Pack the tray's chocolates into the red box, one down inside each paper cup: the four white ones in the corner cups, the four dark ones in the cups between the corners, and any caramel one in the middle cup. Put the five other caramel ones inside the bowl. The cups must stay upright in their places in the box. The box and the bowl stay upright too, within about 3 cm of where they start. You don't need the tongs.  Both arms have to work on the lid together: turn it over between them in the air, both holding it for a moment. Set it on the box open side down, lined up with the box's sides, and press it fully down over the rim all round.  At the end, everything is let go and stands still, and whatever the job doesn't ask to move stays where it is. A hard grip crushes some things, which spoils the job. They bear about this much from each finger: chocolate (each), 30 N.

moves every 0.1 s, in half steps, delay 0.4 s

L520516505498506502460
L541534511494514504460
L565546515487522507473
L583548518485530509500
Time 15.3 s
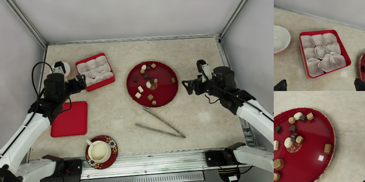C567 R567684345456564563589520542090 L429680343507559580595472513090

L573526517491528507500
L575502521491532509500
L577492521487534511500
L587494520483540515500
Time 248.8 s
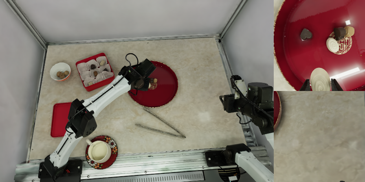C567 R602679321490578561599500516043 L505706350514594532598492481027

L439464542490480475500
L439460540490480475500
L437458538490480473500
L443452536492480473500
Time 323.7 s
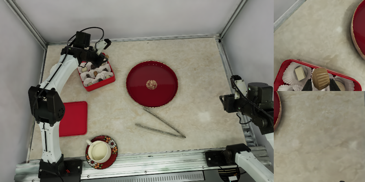C567 R602679321490578561599500516043 L455698384547578541565500424021

L432482473510542499500
L428496469508540501500
L432506463504538500500
L431506459504536498500
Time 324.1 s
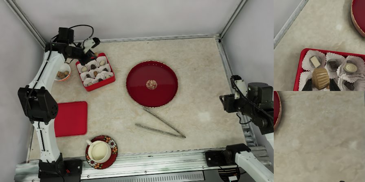C567 R602679321490578561599500516043 L441693385552576539552508415021

L431500459504532498500
L435498459504530498500
L435500457502526498500
L435506455500524496500
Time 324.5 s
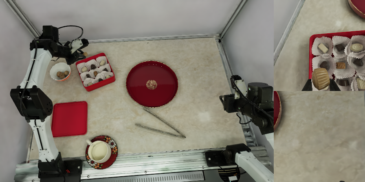C567 R602679321490578561599500516043 L427693383554577535539515409021

L439510454498522494500
L441526456491514491500
L445538456485508491500
L455546457479504489500
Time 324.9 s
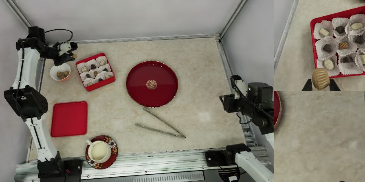C567 R602679321490578561599500516043 L414693380554578533529520406021

L473558462479502489500
L484560469481500489500
L496558472483500489500
L504544478487500489500
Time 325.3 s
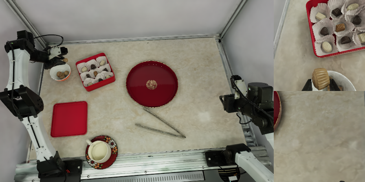C567 R602679321490578561599500516043 L402698376554579529526517405021

L503546482487500489500
L505544486487498491500
L505544486487498491500
L505540486487498491500
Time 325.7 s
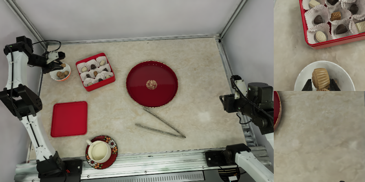C567 R602679321490578561599500516043 L399705374555580524526510404021

L505534484487498491500
L505532484487498491500
L507528486488498493500
L505520486490498493500
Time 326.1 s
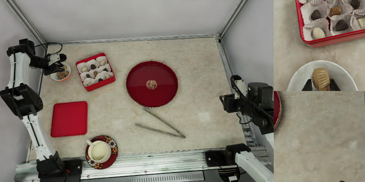C567 R602679321490578561599500516043 L399710374556580522526508404021

L505514488490498493500
L505514486490498493500
L505514486490498493500
L505508486492498493500
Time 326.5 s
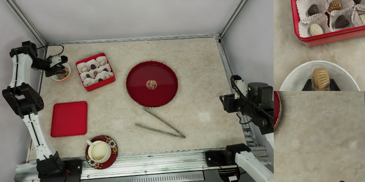C567 R602679321490578561599500516043 L399714374557580519526505404021

L505504488492498493514
L505504486492498493508
L505504486492498493500
L505502488492498493500
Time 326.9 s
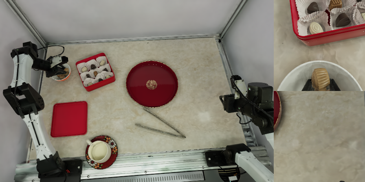C567 R602679321490578561599500516043 L399716374557580519526504404021

L505502488492498495500
L505502490494498496500
L505500492496498496500
L502500494
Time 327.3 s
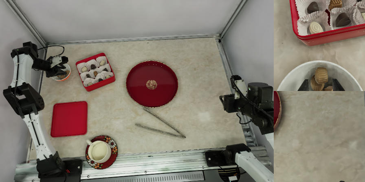C567 R602679321490578561599500516043 L399716374557580519526504404030

L502500494
L504496496
L504494498
L504492500
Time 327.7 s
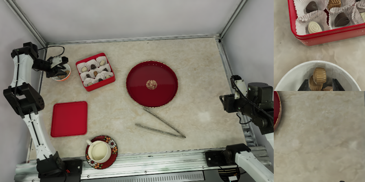C567 R602679321490578561599500516043 L399717373557580517526502404030

L502488504
L502486506
L500488506
L500488506
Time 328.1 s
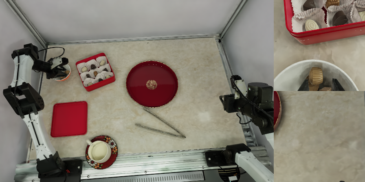C567 R602679321490578561599500516043 L399718372558580516527499404030

L500488506
L500488504
L500488504
L500490504
L500490504
L500490504
L500494502
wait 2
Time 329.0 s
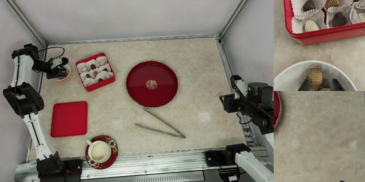C567 R602679321490578561599500516043 L399717372559579516527499404030

hold
L500480502504502500500
L500464502508502501500
L502426500518502503500
L504394496524502504500
L514406477517504511500
L520438465509506519500
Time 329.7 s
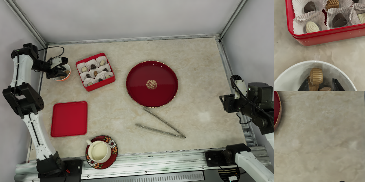C567 R602679321490578561599500516043 L399716372558579517527501404030

L530494448492506526500
L530540442480508533500
L530562438475508538500
L523562433475506542500
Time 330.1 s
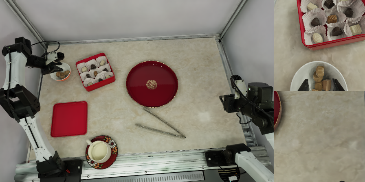C567 R602679321490578561599500516043 L400697370556579527527513405030

L511554429479504545500
L501544428483504547500
L497542426485504549500
L495546423485504549500
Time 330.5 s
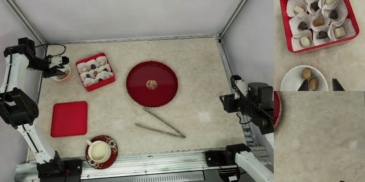C567 R602679321490578561599500516043 L408700360547587517520508402030

L492550419483504549500
L486550417485504549500
L479550420487504549500
L477548426489504545500
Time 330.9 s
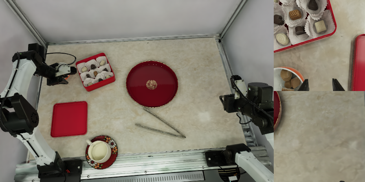C567 R602679321490578561599500516043 L411702348531594510515505401030

L476544444489504539500
L476550466492502532500
L477556480492500524500
L479560487493500520500
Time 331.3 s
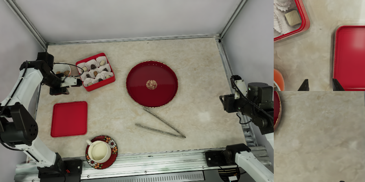C567 R602679321490578561599500516043 L412705335514599504511502401030

L481554489493500518500
L485548491495500516500
L487548489493500514500
L487548487491500513500
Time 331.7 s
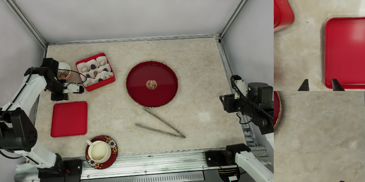C567 R602679321490578561599500516043 L411709331506600503510502401030

L487546487491500513500
L487546487491502513500
L489544485491502513500
L489540485489502511500
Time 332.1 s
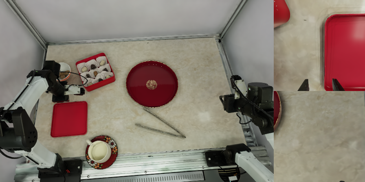C567 R602679321490578561599500516043 L411712331505600504510503401030

L489536485489500511500
L487534487489500511500
L487534485489500511500
L487534485489500511500
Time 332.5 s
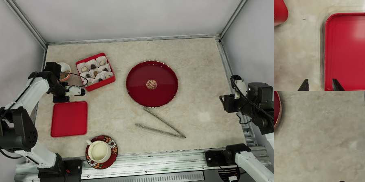C567 R602679321490578561599500516043 L411714331504600505510504401030

L489532485489500509500
L493526487489500507500
L496518494494500504500
L498508496
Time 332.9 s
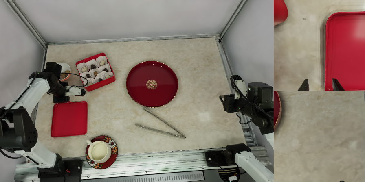C567 R602679321490578561599500516043 L410715331502600504510504401030

hold
hold
hold
L502496502
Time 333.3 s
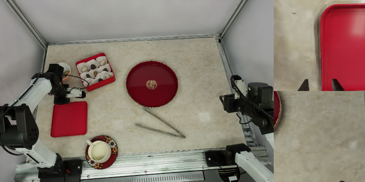C567 R602679321490578561599500516043 L409718329499600500510500400030

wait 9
L502496502
hold
L502508504
L504518504
L504526502
L504532500
L504538494
L504540494
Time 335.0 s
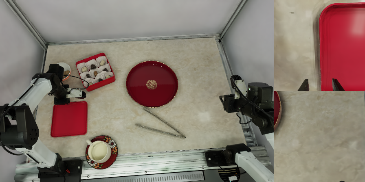C567 R602679321490578561599500516043 L409718329499600500510501400030

L505536492
L505536492
L505536492
L505534492
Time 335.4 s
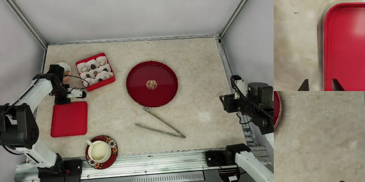C567 R602679321490578561599500516043 L409721330498600502510502400030

L505534490
L505528490
L503524490
L505520490
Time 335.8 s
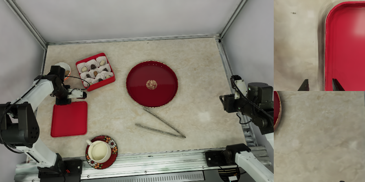C567 R602679321490578561599500516043 L409723331498600502510503401030

L503520488494500500500
L503520488494500500471
L503520488494500500471
L503518488494500500485
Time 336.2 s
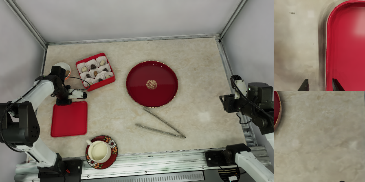C567 R602679321490578561599500516043 L409724331498600503510503401030

L503514492
L502506496
hold
hold
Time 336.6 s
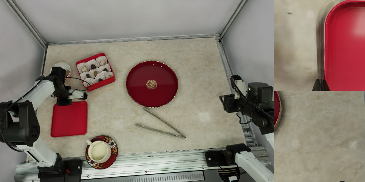C567 R602679321490578561599500516043 L409726330499600501510501400000

hold
hold
hold
L500498500500500500514
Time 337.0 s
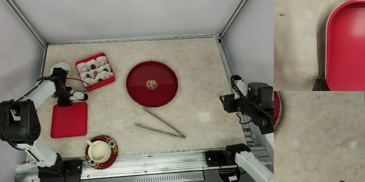C567 R602679321490578561599500516043 L410727330499600500510500400000

L500498500500500500509
L500498500500500500508
hold
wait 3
L500490502
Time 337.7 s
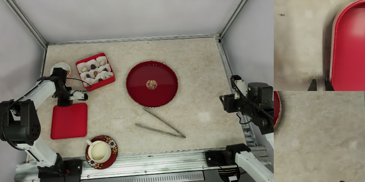C567 R602679321490578561599500516043 L410727330499600500510500400010

L500484502
L500472502
L500462502
L500446504502500500523
L499434508504500500523
L499440508506500500515
L500450506506500500500
L500464504
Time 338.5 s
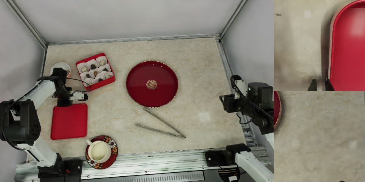C567 R602679321490578561599500516043 L410726329499600498510498400017

L500470506
L499472508506500500500
L499472510508500501500
L499474512508500501500
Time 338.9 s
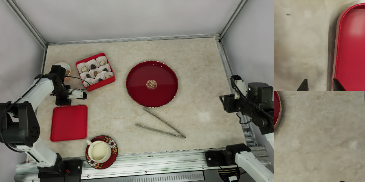C567 R602679321490578561599500516043 L410722329499600498510498401032

L499480508506500500500
L500490506
hold
L500504498
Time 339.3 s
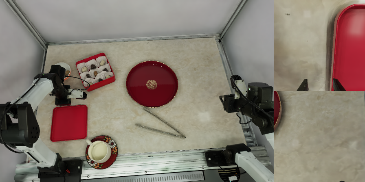C567 R602679321490578561599500516043 L410719329499600499510500400032

L500506498
L500506500
L500506500
L500504500
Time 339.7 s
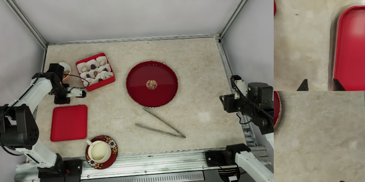C567 R602679321490578561599500516043 L410718330499600501510501400032

L498504500
L498504500
L498504500
L500504500
L500504500
L500504500
L498504500
L500504500
L500504500
L500504498
L499504490
L499504482
L500504468
L501504454
L501506462
L499506482
L500510496508500501500
L500518500506500500500
L500514496
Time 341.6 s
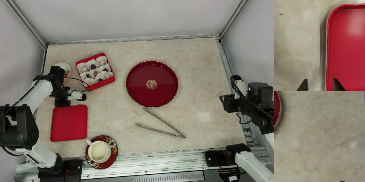C567 R602679321490578561599500516043 L410720324499600497510497401032

L500514496
L500518496
L501518492
L501522492
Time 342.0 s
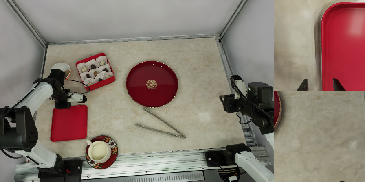C567 R602679321490578561599500516043 L410722325499600499510499400032

L501526490
L501526488
L501524488
L501518488
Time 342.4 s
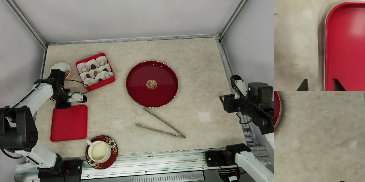C567 R602679321490578561599500516043 L410723325499600501510501400032

L501514490
L501514488
L499512488
L499512486
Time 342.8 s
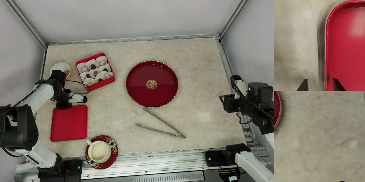C567 R602679321490578561599500516043 L410725326499600501510501400032

L501512486
L501510488
L500506494
hold
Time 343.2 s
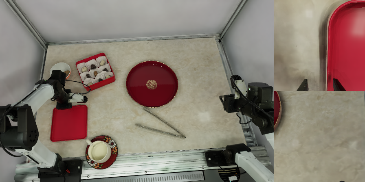C567 R602679321490578561599500516043 L410725326499600501510501400032

hold
hold
hold
L500500498500500500487
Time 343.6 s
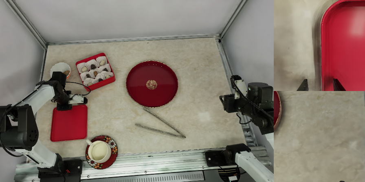C567 R602679321490578561599500516043 L410727324499600500510500400032

L498500496500500500487
L498500496500500500481
L500500498500500500489
L500496502502500500494
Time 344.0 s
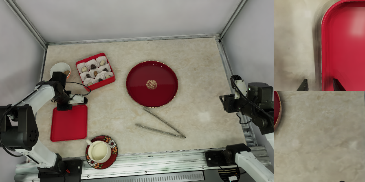C567 R602679321490578561599500516043 L410727324499600500510500400028

L500496504
L500496502
L500496502
L500496502502500500493
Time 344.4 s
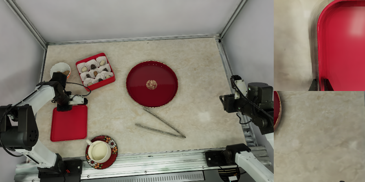C567 R602679321490578561599500516043 L410727323499600499510499400008

L500496502502500500493
hold
hold
hold
hold
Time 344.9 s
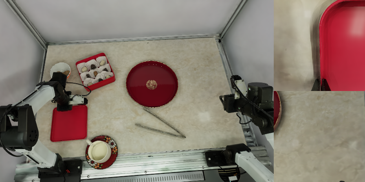C567 R602679321490578561599500516043 L410727324499600500510500400002

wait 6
R479490517506496500500 L500486502
R458480533510490503500 L500472500
R436470550514486505500 L500454506
R429458563520486507500 L497440512
R433446568523490510500 L499434518
R433440570527490510500 L500424526502500498499
R431440569527490510500 L502420528502500496499
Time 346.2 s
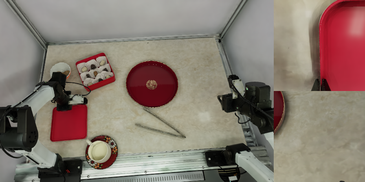C567 R597679323486579560598500522043 L410725324499600502510502401002

R431442567525490510500 L504420530504500494499
R429442567525490512500 L511420537511498489499
R429440567525490512500 L517424541519496485499
R429440565525488512500 L521426542523496482499
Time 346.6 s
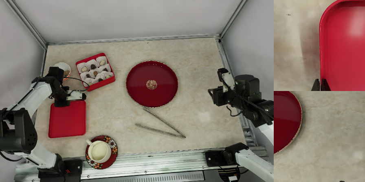C567 R586675331478574564595502530043 L410716328499600505510505401002

R420442557525488514500 L525428548527494480499
R412444548525486514500 L526426556532494478499
R409448540523486516500 L528430558534494478499
R407448536523488516500 L528428566538494479499
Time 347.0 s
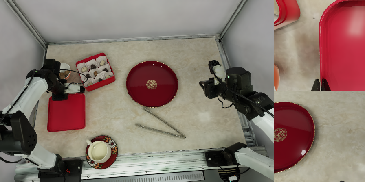C567 R576671339471568567593502537043 L411706334502599513511512401002

R407446534523488518500 L529422570540494479499
R408448530521490517500 L527420574542494479499
R406446530521490519500 L529414574544496477499
R406446530521490519500 L529410574546498477499
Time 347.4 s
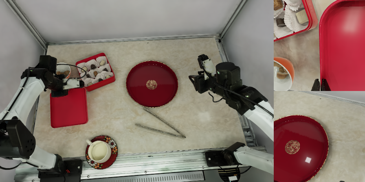C567 R563667344462562569589504546043 L414699339509597524515522404002

R408448530521490519500 L531410570546500475499
R406448528521490519500 L531404570546502475499
R404446527521490519500 L531400568548504475499
R406444526521490519500 L532402566546504475499
